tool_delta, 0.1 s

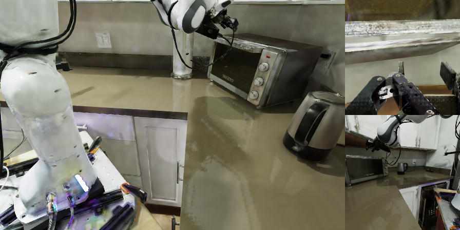R 267 86 906, 65 47 59, -60 -15 78, 55. Camera 425, 0 53 85, 100 -1 0

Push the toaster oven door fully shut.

R512510443499503500533
